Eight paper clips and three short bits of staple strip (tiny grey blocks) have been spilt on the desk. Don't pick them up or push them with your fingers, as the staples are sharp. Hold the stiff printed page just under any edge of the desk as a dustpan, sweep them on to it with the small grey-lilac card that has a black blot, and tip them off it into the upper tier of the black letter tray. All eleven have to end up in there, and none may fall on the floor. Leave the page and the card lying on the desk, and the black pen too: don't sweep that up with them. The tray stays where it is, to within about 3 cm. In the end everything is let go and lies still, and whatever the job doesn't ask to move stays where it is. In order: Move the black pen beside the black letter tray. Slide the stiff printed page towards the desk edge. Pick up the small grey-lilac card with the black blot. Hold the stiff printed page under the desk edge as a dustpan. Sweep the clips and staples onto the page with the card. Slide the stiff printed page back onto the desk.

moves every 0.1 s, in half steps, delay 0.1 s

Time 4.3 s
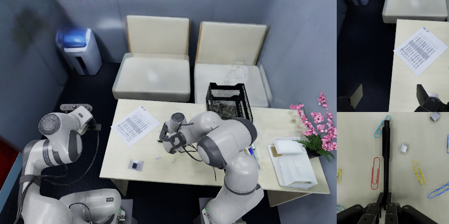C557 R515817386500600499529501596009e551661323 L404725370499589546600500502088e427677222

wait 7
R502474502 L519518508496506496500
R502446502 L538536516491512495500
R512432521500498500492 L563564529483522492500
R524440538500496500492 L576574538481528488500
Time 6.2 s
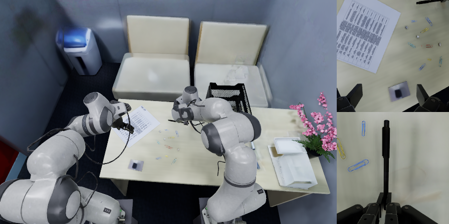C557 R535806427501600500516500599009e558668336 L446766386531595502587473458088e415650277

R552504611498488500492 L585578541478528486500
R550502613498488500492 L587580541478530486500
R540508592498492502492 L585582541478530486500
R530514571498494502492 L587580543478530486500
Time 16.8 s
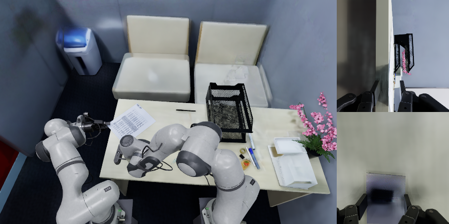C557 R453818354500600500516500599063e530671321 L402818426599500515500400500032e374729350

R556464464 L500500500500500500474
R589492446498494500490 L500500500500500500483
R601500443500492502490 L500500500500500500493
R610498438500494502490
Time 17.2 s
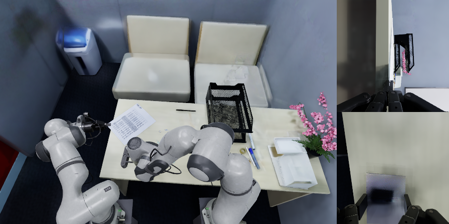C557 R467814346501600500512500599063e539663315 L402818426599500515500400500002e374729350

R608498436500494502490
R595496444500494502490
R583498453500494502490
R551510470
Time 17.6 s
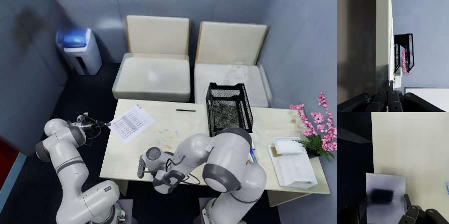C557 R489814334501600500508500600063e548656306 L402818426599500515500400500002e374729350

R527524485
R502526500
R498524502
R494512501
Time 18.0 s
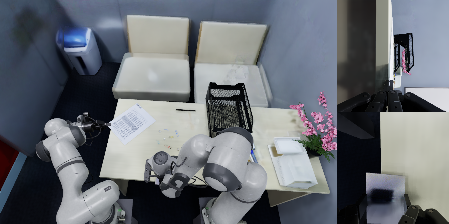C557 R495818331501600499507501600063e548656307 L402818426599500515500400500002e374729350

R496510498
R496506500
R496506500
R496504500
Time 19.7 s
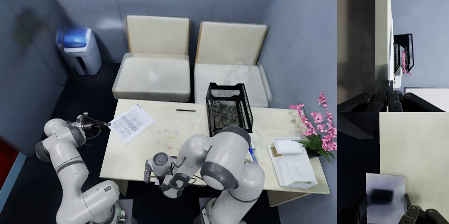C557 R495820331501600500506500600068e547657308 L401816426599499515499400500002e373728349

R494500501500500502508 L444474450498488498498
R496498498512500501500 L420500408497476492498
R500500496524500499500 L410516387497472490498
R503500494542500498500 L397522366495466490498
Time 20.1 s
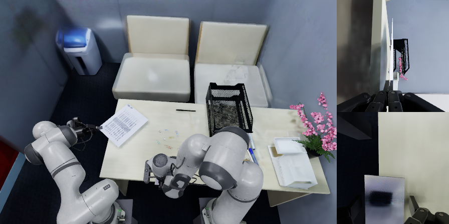C557 R494820331501600505506495600080e545657307 L387813414596497527497400501002e367720343

R504500498552500496500 L395518362495464490498
R501498506562500497500e466504449 L401516362495464492498
R498500504574500498500e459508440 L405516361497464490498
R494498503582500499500e448514431 L413518364497466490498
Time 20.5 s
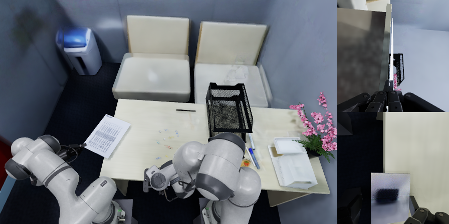C557 R496821329505596529505471596080e540658300 L364818384585492553489401503002e354719327

R487494505587498503500e436524424 L417520364497466490498
R482492500583496503500e423538422 L431516381497470492498
R487498491568498501500 L441510396497474492498
R498502496554502498493 L467516431497484494498
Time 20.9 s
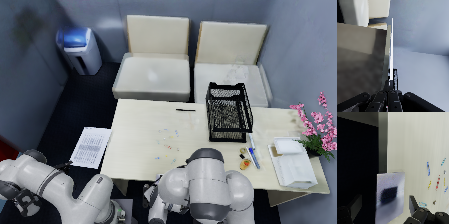C557 R495820328505567574503426567080e529663286 L347822357568489573482402502002e345722310

R496500500552502498493 L483522452498488496498
R497498492556500498481 L506536479
R497500486556500496486 L517542490
R495500488552500496476 L528534497
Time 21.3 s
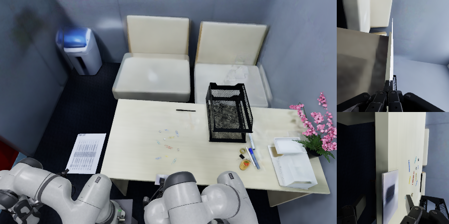C557 R495819328506533594502406533065e513678272 L345828348562488578479402502002e342726304

R495498494548502499486 L530518499
R497498494536502500482 L522502498
R497500492524502499492 L516498498
R498496498510502499495 L512498499
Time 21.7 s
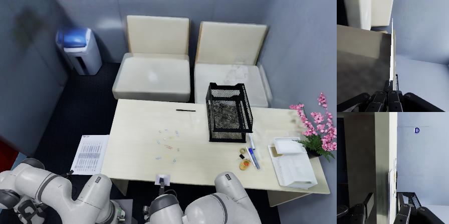C557 R495820326506502600500400502043e504697259 L350832348562488578479402501002e342729305

R498496502 L514498499
L512498499
L508498499
L508498499
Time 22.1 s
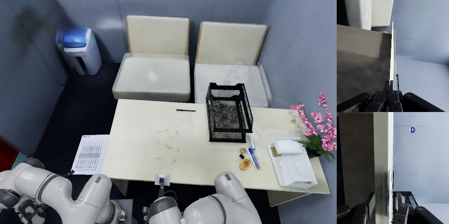C557 R494819326507499600500400499040e503700258 L351832348561488578479402501002e342728305

L508498499
L508498499
L508498499
L508498499
L508498499
L508498499
L508498499
L508498499
L506498499
L506498499
R502496500 L506498499
R504494502 L506498499
R504494502 L506498499
L506498499
R498502500500500500460 L506498499
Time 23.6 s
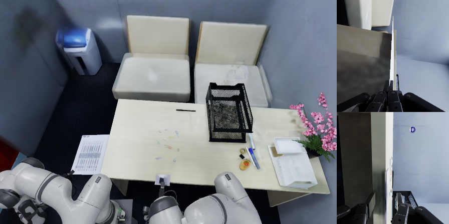C557 R495818326507500600500400500040e504699258 L351832348561488578479402502002e342728305

R498502500500500500460 L506498499
R498502500500500500464 L506498499
R500500500500500500475 L506498499
R500500500500498500485 L506498499
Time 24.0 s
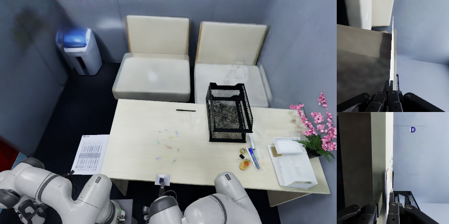C557 R495818326507500600500400500011e504699258 L351832348561488578479402502002e342728305

R500500500500498500495 L506498499
L506498499
L506498499
L506498499
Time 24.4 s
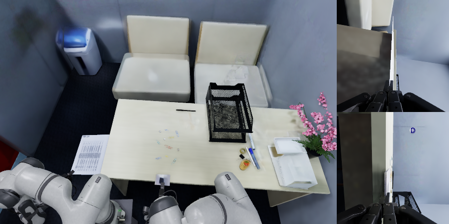C557 R495818326506500600500400500003e505697259 L351832348562488578479402502002e342728305

L506498499
L506498499
L506498499
L506498499
L506498499
L506498499
L506498499
L506498499
L506498499
L506498499
L506498499
L506498499
L506498499
L506498499
L506498499
L506498499
L506498499
L506498499
L506498499
L506498499
L506498499
R501474508494506505498 L506498499
R501446514489512507498 L506498499
R508424541477520514498 L506498499
R517426565470526519498 L506498499
R528448590466530522498 L506498499
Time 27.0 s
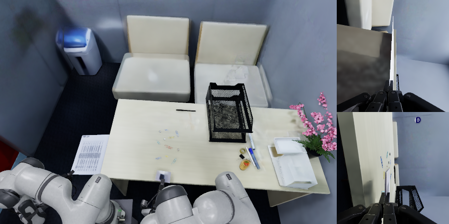C557 R496807331517512598509401510003e512682267 L351832348562488578479402502002e342728305

R526464598464530522498 L506498499
R529474600464530522498 L506498499
R527472600466532522498 L506498499
R527472600466532522498 L506498499
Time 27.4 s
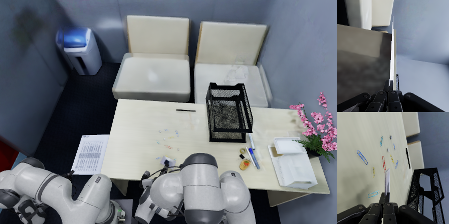C557 R502799351535541585530410531003e528663286 L351832348562488578479402502002e342728305

R527476600464532522498 L506498499
R529484605464530524498 L506498499
R528490614464530522498 L506498499
R531504617466530520498 L506498499
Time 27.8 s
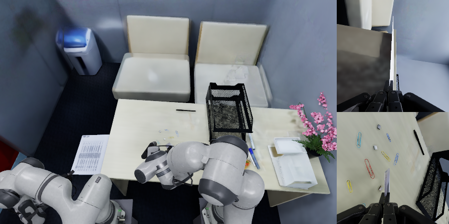C557 R508795373542567561554427542003e543656299 L351832348562488578479402502002e342728305

R527512620466532520498 L506498499
R524520616468530519498 L506498499
R524524616470528519498 L506498499
R520526592475520515498 L506498499
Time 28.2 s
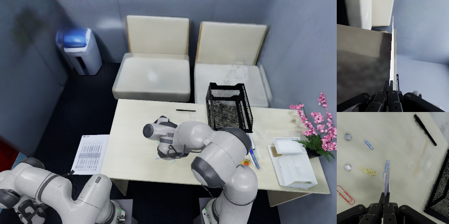C557 R515797398541585533574448542003e543659310 L351832348562488578479402502002e342728305

R513528569479514510498 L506498499
R501536528488508505498 L506498499
R499542510 L506498499
R498536496 L506498499
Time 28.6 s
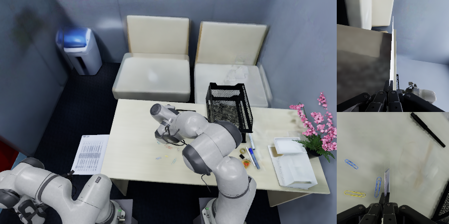C557 R518803410537591519581458541003e538665320 L351832348562488578479402502002e342728305

R500522500e499508514 L506498499
R502508504e505504512 L506498499
R504510502 L506498499
R504508500 L506498499
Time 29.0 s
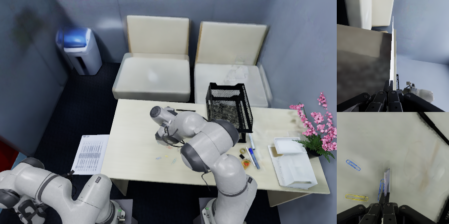C557 R517807410537591519581459541003e537667322 L351832348562488578479402502002e342728305

R502508498 L506498499
R502508498 L506498499
R502508498 L506498499
R502508498 L506498499
R502508498 L506498499
R502508498 L506498499
R502508498 L506498499
R502508498 L506498499
R502508498 L506498499
R502508498 L506498499
R502508498 L506498499
R502508498 L506498499
R495504494 L506498499
R487502489 L506498499
R472502483 L506498499
R464502480 L506498499
R459502478 L506498499
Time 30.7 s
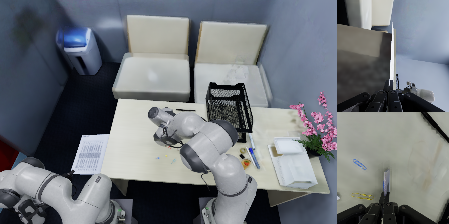C557 R514807408537591519581458541003e536667322 L351832348562488578479402502002e342728305

R460502480 L506498499
R457502478 L506498499
R457502478 L506498499
R457502478 L506498499
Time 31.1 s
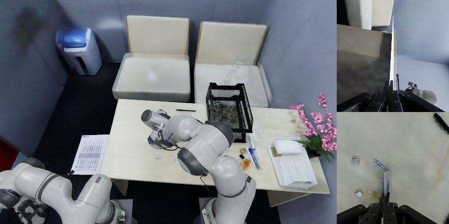C557 R505807404537591519581458541003e533668320 L351832348562488578479402502002e342728305

R457502478 L506498499
R457502478 L506498499
R457502478 L506498499
R457502478 L506498499
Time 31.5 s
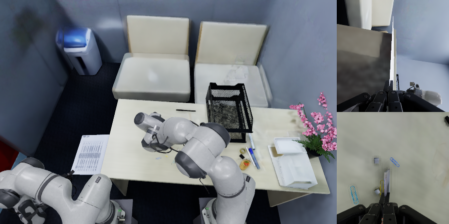C557 R496807399537591519581458541003e531669319 L351832348562488578479402502002e342728305

R457502476 L506498499
R457502476 L506498499
R457502478 L506498499
R458502480 L506498499
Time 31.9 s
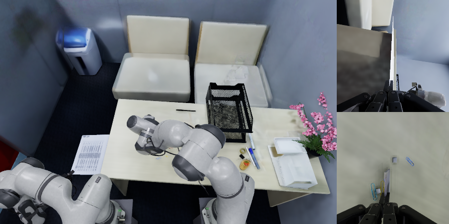C557 R487807395537591519581458541003e528671317 L351832348562488578479402502002e342728305

R457502478 L506498499
R457502476 L506498499
R457502478 L506498499
R458502480 L506498499
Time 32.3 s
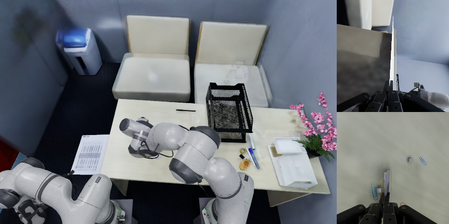C557 R478807390537591519581458541003e524673316 L351832348562488578479402502002e342728305

R458502480 L506498499
R457502478500502500498 L506498499
R457502476 L506498499
R455502479498504498498 L506498499
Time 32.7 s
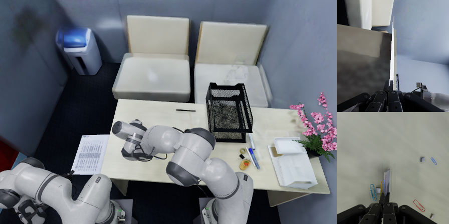C557 R469807386537591519581458540003e521675315 L351832348562488578479402502002e342728305

R455502479 L506498499
R456502481500504500498 L506498499
R458502480 L506498499
R457502478498504500498 L506498499
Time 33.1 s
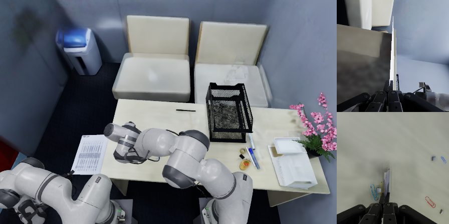C557 R460807382537591519582458539003e517679314 L351832348562488578479402502002e342728305

R456502481 L506498499
R454502481498504498498 L506498499
R456502481500504498498 L506498499
R454502481500506500498 L506498499
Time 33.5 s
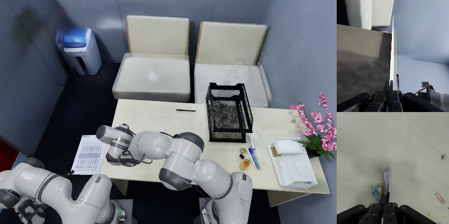C557 R451807378538591517583458537003e513683313 L351832348562488578479402502002e342728305

R454502483 L506498499
R456502483498506500498 L506498499
R456502481500506498498 L506498499
R454502481498506500498 L506498499
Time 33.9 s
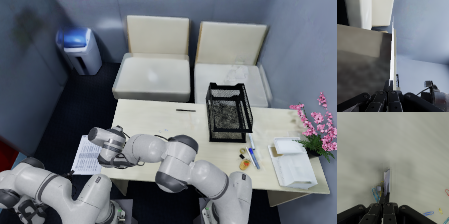C557 R442807374539591516584458534003e509688313 L351832348562488578480402502002e342728305

R452502483498506500498 L506498499
R452502485498508502498 L506498499
R454502487500508500498 L506498499
R452502485498508502498 L506498499
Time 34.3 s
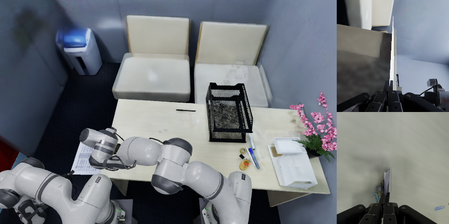C557 R433807371539591514586459530003e505695313 L351832348562488578479402502002e342728305

R452502485496510502498 L506498499
R452502487497512506498 L506498499
R453502489497512508498 L506498499
R451500489497514510498 L506498499
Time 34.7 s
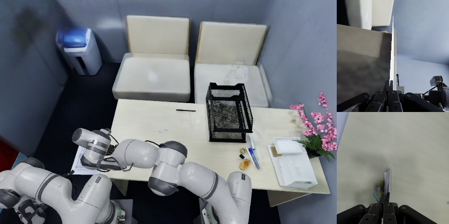C557 R423807368537592511589462524003e501704314 L351832348562488578480402502002e342728305

R451500489495516511498 L506498499
R451500493495516513498 L506498499
R451500493496518515498 L506498499
R455500495498520516498 L506498499
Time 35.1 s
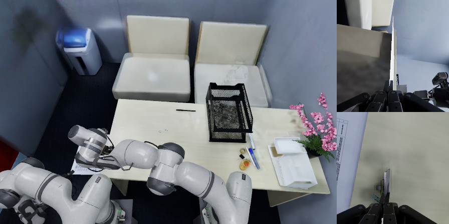C557 R413807366529596505595470514003e500711315 L351832348562488578480402502002e342728305

R455500497498520516498 L506498499
R460500498498514514498e501518512 L506498499
R464502500497506512498 L506498499
R466502502499502512498 L506498499
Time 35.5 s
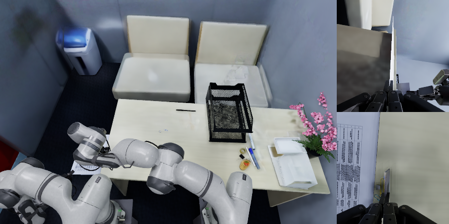C557 R404806365519598501598481503003e499715317 L351832348562488578480402502002e342728305

R466502502499500512498 L506498499
R466502500499500512498 L506498499
R466502500499500512498 L506498499
R476502501499500510498 L506498499
